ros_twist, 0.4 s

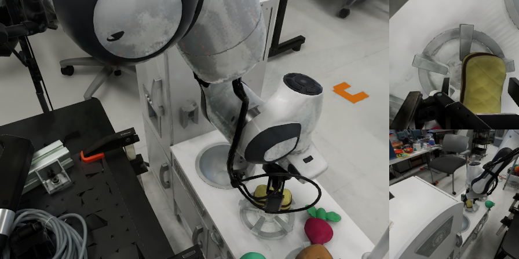R 630 45 49, -1 0 -100, 60 80 0, 75. Camera 268 -319 770, 29 64 -71, 91 -41 0

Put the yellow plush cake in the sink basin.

twist: {linear: {x: 0.000, y: 0.000, z: -0.004}, angular: {x: 0.00, y: 0.00, z: -0.01}}
gripper: {position: 0.031}
